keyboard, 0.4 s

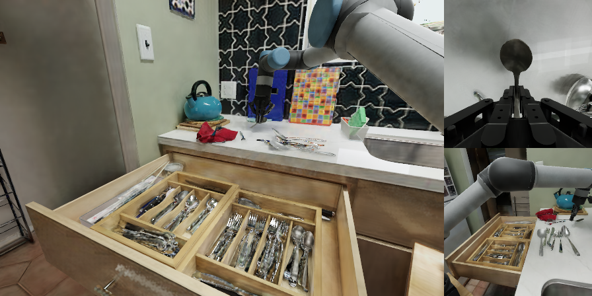R 178 192 959, -11 98 -18, 83 -1 -56, 6. Camera 261, 0 33 94, 100 0 0

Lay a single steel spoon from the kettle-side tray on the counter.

> f8 w1 x6
